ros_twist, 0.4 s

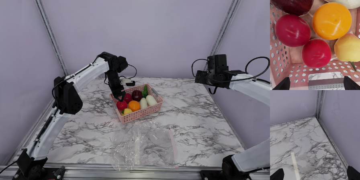R 421 -412 234, 76 -35 -54, -37 -93 6, 93. L 386 91 122, 1 -16 -99, -92 -40 5, 80. Camera -174 3 648, 76 -1 -65, 1 -100 2

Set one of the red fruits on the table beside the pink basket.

right_twist: {linear: {x: 0.000, y: 0.000, z: 0.000}, angular: {x: 0.00, y: 0.00, z: 0.00}}
right_gripper: {position: 0.093}
left_twist: {linear: {x: 0.004, y: -0.004, z: -0.034}, angular: {x: 0.00, y: 0.00, z: 0.00}}
left_gripper: {position: 0.080}
